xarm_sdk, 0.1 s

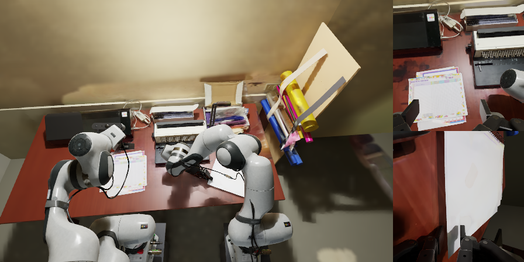R 330 -107 24, -28 -79 -55, -20 -52 83, 27. L 349 335 402, 48 1 -88, 1 -100 -1, 90. Camera -115 -10 1234, 55 -1 -83, -1 -100 1
right.set_servo_cartesian([329.8, -107.0, 23.6, 123.5, -0.7, -19.9])
right.set_gripper_position(257)
left.set_servo_cartesian([349.2, 335.2, 401.9, -179.5, -28.7, 0.1])
left.set_gripper_position(850)

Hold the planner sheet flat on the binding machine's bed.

right.set_servo_cartesian([321.3, -111.6, 25.0, 124.8, 0.3, -20.4])
right.set_gripper_position(255)
